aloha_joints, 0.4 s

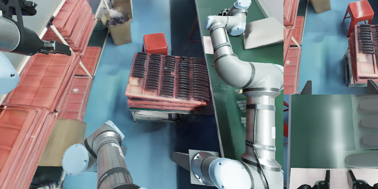R joints -93 -163 -22 -68 91 -2, 963 -487 19, 28 0 -96, -2 -100 0, 31. L joints -44 -53 -110 -85 70 43, 374 366 423, 49 1 -87, -1 -100 -2, 88. Camera 76 8 758, 39 8 -92, 9 -100 -5
[-0.772, -0.919, -1.924, -1.484, 1.224, 0.742, 1.00, -1.628, -2.853, -0.382, -1.191, 1.583, -0.035, 0.35]

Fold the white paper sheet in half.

[-0.772, -0.919, -1.924, -1.484, 1.224, 0.742, 1.00, -1.600, -2.680, -0.637, -1.139, 1.572, -0.009, 0.36]
